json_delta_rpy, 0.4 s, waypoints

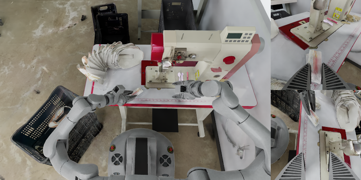R 518 -187 192, 42 37 -83, 89 0 45, 66. L 557 61 53, 48 -62 -62, -77 -64 5, 29. Camera 1 11 1124, 48 3 -88, 3 -100 -2

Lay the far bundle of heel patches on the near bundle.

{"right": {"position": {"x": 0.0, "y": 0.0, "z": 0.1}, "grip": 0.57}, "left": {"position": {"x": 3.0, "y": 4.1, "z": 2.7}, "rotation": {"roll": 0.3, "pitch": -1.0, "yaw": 0.6}, "grip": 0.47}}
